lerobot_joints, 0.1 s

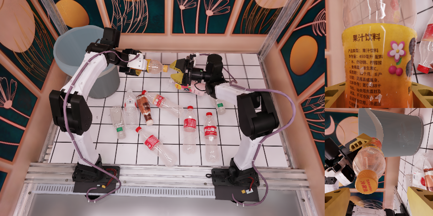R joints 19 108 64 36 -60 81, 411 -24 224, 21 97 -7, 4 -8 -100, 65. L joints -11 107 101 -49 31 87, 446 127 223, 37 -59 -71, -83 14 -55, 55. Camera -154 1 903, 48 2 -87, 3 -100 -1
{"right_j1.pos": 18.8, "right_j2.pos": 107.8, "right_j3.pos": 64.3, "right_j4.pos": 36.3, "right_j5.pos": -60.4, "right_j6.pos": 80.7, "right_grip.pos": 67, "left_j1.pos": -11.2, "left_j2.pos": 107.4, "left_j3.pos": 101.3, "left_j4.pos": -48.8, "left_j5.pos": 30.7, "left_j6.pos": 87.3, "left_grip.pos": 56}

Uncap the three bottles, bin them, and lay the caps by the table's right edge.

{"right_j1.pos": 19.9, "right_j2.pos": 108.4, "right_j3.pos": 67.2, "right_j4.pos": 36.8, "right_j5.pos": -59.7, "right_j6.pos": 81.5, "right_grip.pos": 67, "left_j1.pos": -11.2, "left_j2.pos": 107.4, "left_j3.pos": 101.3, "left_j4.pos": -48.8, "left_j5.pos": 30.7, "left_j6.pos": 87.3, "left_grip.pos": 54}
